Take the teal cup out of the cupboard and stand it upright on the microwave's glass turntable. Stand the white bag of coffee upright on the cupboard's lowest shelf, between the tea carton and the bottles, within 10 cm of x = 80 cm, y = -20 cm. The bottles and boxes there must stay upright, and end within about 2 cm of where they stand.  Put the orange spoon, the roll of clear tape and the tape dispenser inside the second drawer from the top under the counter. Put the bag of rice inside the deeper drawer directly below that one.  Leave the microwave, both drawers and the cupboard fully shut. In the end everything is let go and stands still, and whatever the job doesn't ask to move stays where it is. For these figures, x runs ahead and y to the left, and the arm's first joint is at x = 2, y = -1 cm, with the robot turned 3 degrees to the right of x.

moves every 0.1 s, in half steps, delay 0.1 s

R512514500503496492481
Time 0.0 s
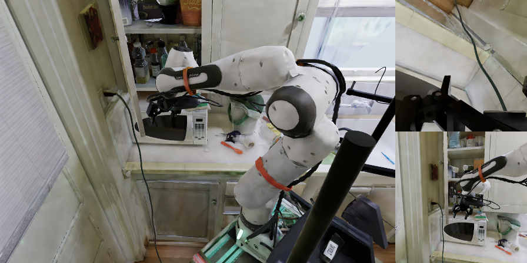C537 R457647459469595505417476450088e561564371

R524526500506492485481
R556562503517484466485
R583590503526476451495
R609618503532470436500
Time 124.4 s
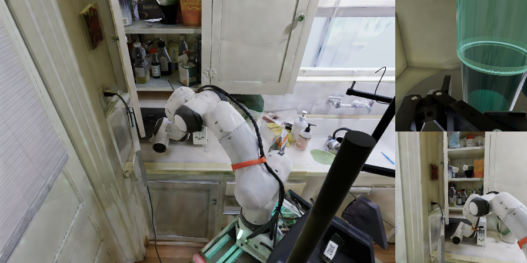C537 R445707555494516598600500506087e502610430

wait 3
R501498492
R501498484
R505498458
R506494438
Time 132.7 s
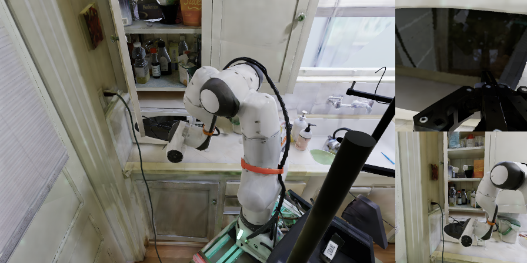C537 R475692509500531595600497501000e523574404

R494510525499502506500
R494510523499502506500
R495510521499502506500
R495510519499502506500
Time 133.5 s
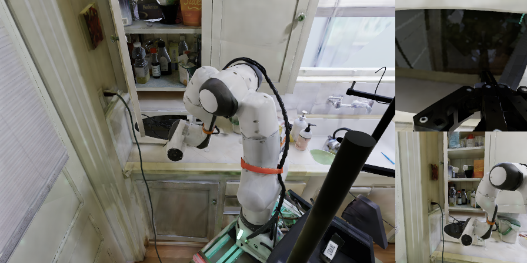C537 R475693512500531595600499500000e523575406

R496504512
R498500512
R500498510
R500496510
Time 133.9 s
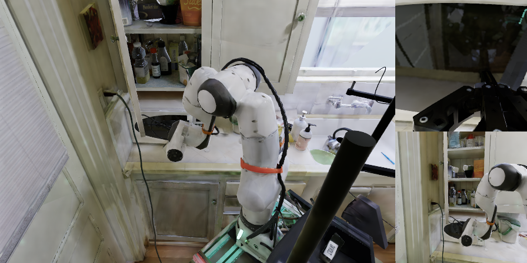C537 R474694512500532595600500500000e522575406

R500496510
R500496510
R500494510
R500494510
R500494510
R500494510
R503494496
R503492482
R510488451
R515484417
R543480397498506502540
R570472388495512505540
R618464405493522509540
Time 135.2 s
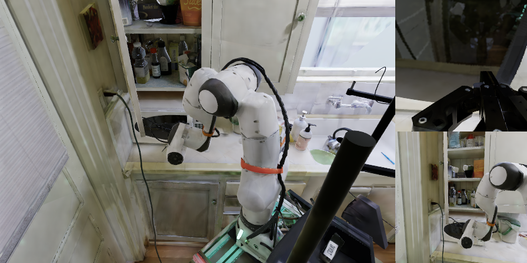C537 R476696504500534594600501500012e525573404

R658460424490530513540
R688462440490534515540
R704466449488538514540
R700472449486536514540
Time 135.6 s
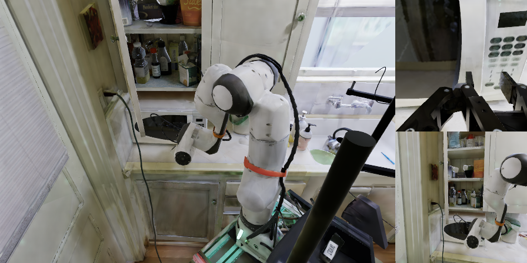C537 R494693500509537592599506488043e534569399

R689476447488534512535
R679478445490534511526
R671480444491532507517
R671480442491530505508
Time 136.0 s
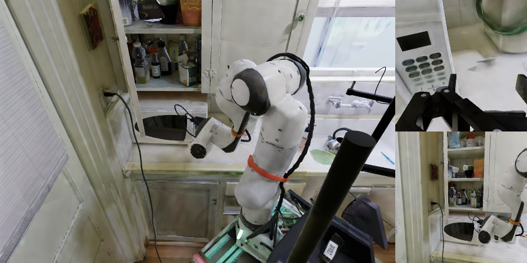C537 R522691499524542587594510469079e547565392

R675480443493530503500
R677478441494530499500
R676478439494528497500
R666478437495526493500
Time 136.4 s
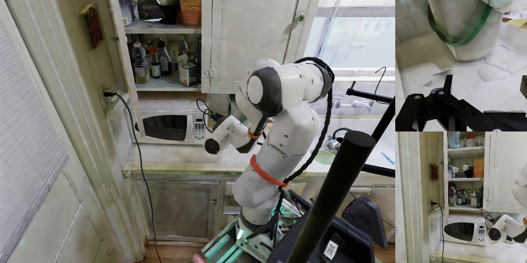C537 R549689496539544581587511452083e558564386

R658478436495524493500
R652478437494522489500
R648478436494520487500
R644478436493518483500
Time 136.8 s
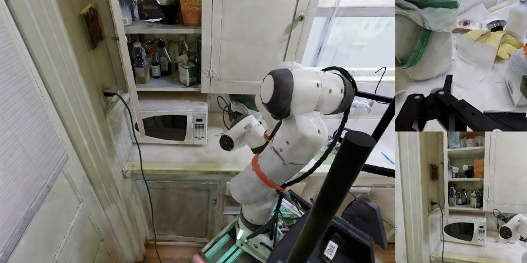C537 R576686491553543573579507439083e565564377

R642478435491516478500
R619480440491510478500
R598482445491508478500
R560488453492504485500e504506452
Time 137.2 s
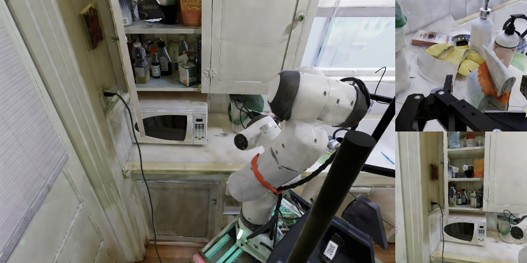C537 R602682486564539566573497431083e568565371

R532494463494502489500e500504462
R505498470495498491500
R488502476497496495500
R479502478497496495500
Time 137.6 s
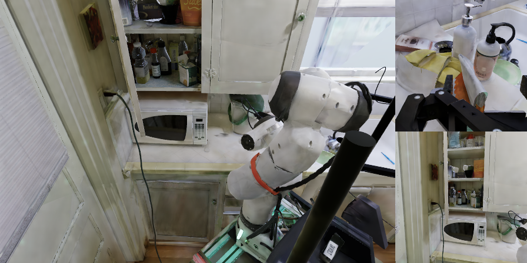C537 R608681483567537564571493430083e568565369

R479504478
R479502480
R481502479
R483500481
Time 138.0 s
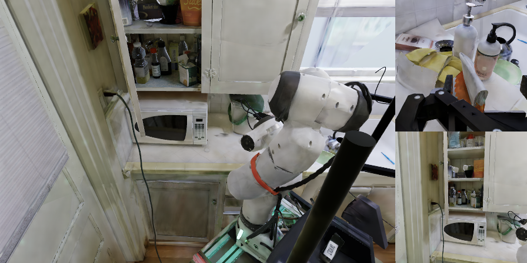C537 R607681483567538564572492431083e567565368

R490496484
R496494489
R499496494
hold
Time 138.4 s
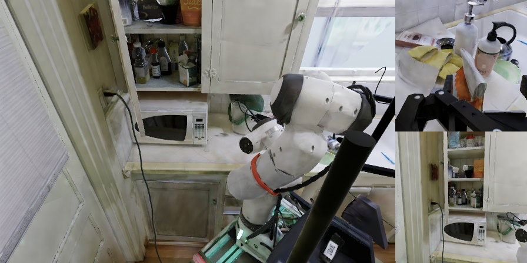C537 R605681481566537565572491432083e568566366

hold
R502504500
R502504502
R502504502
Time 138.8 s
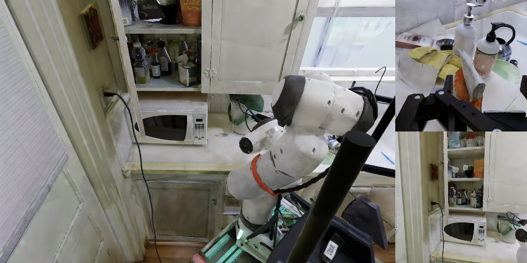C537 R605681480567537565572491431083e568566364

R501502504
R501502504
R501502504
R501502504
R501502504
R501514506
R503524507
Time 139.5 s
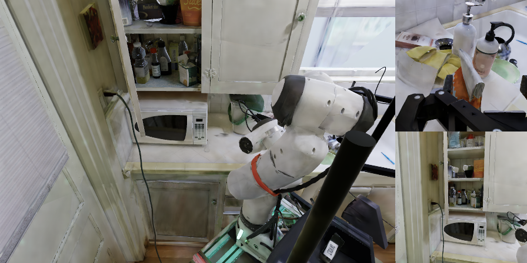C537 R606681480567537564572491431083e568566366

R506542513
R509558522
R518564537
R528564551
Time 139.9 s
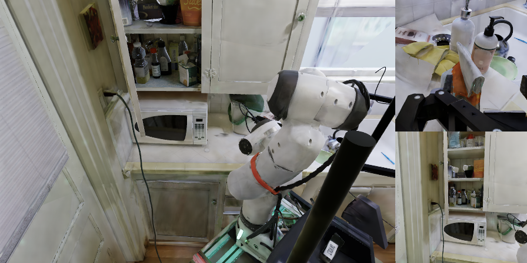C537 R607685480568538563571490430083e566565372

R535556558
R537546561
R530536551
R524530542501496504500
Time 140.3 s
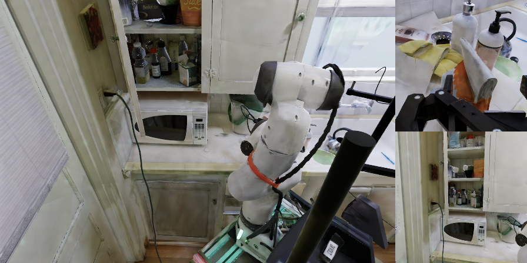C537 R611692486569536563570489430083e562565389

R514522528501494506500
R505516519501494508500
R500512510503494509460
R497510508503496509460
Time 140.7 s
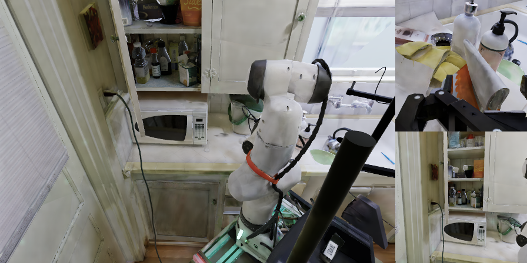C537 R614694490569536563570488430082e559566397

R495508505503496509460
R495508505501496508460
R495506503501496506460
R497504504501498504460
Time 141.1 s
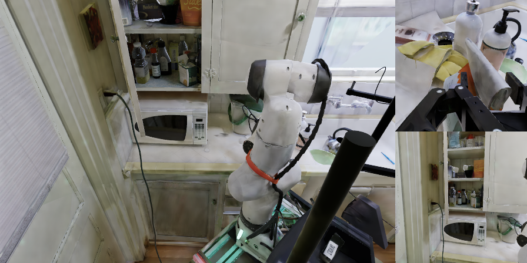C537 R614695491567537564571491431041e559566397

R498502502502498502460
R498502502500500500468
R498502500500500500476
R498502500500500500480
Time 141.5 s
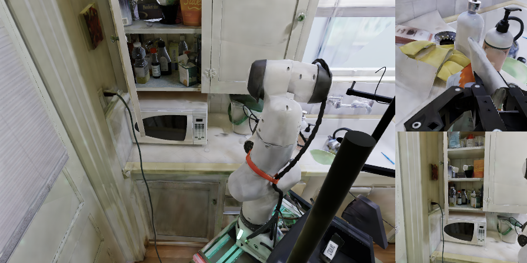C537 R614695491566537565572492431019e559566397

R498502500500500500481
R498502500500500500481
R498502500500500500481
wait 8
R497494493
R496486489
R483464481
R470442473
R442416473
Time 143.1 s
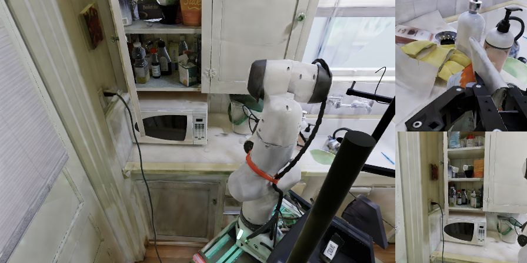C537 R612694490566538565572492431017e560565394

R421390475
R389368483503498496490
R368354487505496497490
R358348488505490495490
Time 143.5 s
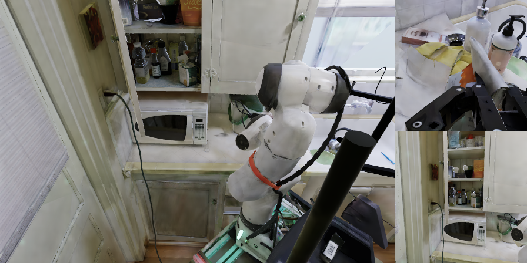C537 R600685490565539565573493432017e564564381

R360346486503488492490
R369348481504484490490
R376352480502482490490
R380354479502480490490
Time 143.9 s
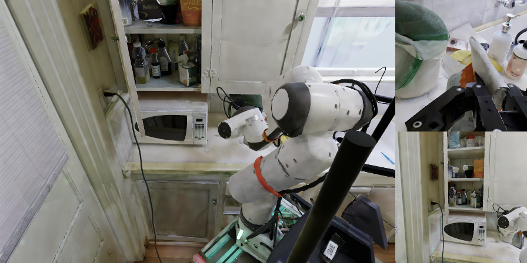C537 R575667492558539571578495438017e569567362

R380356479502478490490
R383360484500476490490
R386362488500474490490
R387366494498474488490
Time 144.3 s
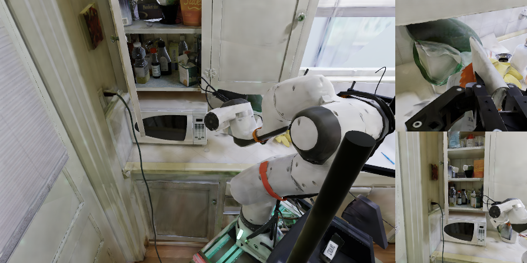C537 R549648492546538580587495452017e575571351

R387372498496472487490
R396384504496474487490
R404396507496474489490
R411408512495476491490
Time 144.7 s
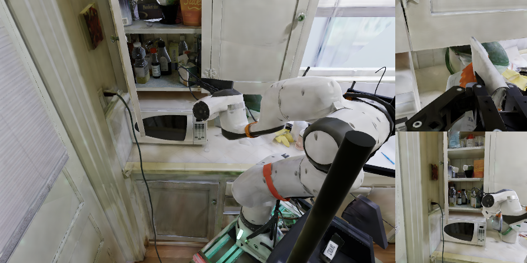C537 R532635492536537586593493464017e579573349

R412414517495476493490
R407418524497476495490
R400420531497476495490
R384420540497476495490
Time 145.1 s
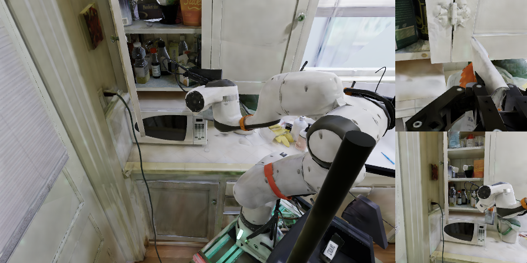C537 R514623494522537590598494479017e579572354

R373418549495474495490
R363418557495474495490
R362418565495476495490
R372426569495480493490
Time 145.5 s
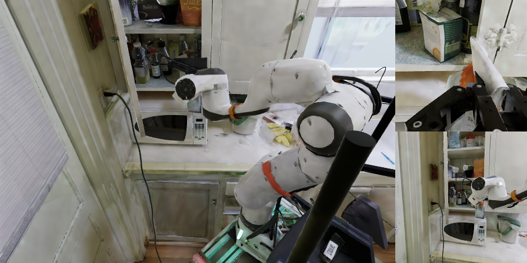C537 R496614499510538592600495492017e575568361

R382432570495482493490
R398438569497486493490
R413442565499488494490
R428446561501490492490
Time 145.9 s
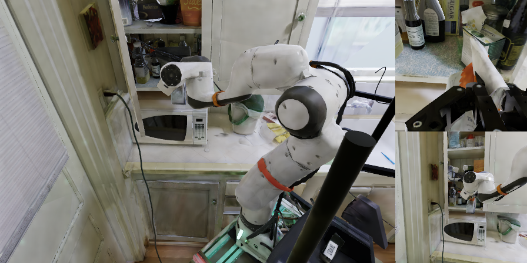C537 R477607506501539592600495501017e565565371

R438448557501490492490
R445450552501490492490
R449450551503492492490
R465454543503494494490
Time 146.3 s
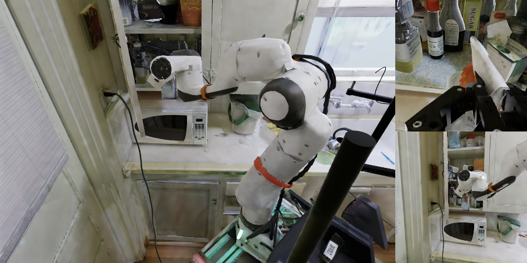C537 R465604512496538592600494507017e557564378

R476458535501496494490
R492464527501496494490
R505466519501498494490
R514468514501498494490
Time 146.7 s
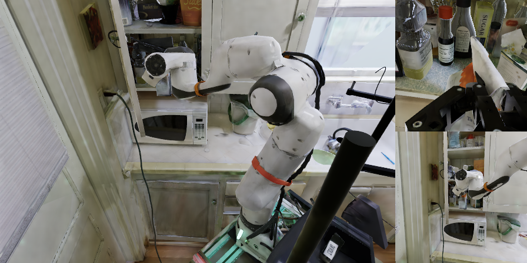C537 R459602516494538593599494509016e553564382

R519470511501500494490
R519470511501500494490
R519470511501500494490
R517474509501500494490
